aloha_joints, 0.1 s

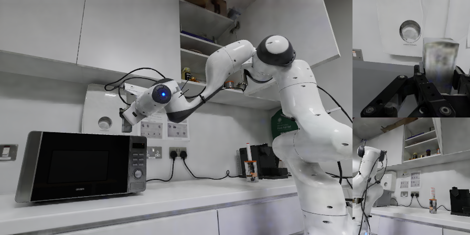R joints 77 -1 -21 -116 -113 130 -57, 505 505 355, 98 20 -1, 20 -98 0, 39. Camera -344 620 131, 88 -39 25, -40 -92 -2
[1.341, -0.026, -0.364, -2.024, -1.973, 2.272, -0.994, 0.44]

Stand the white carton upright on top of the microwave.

[1.341, -0.027, -0.364, -2.027, -1.970, 2.273, -0.994, 0.00]
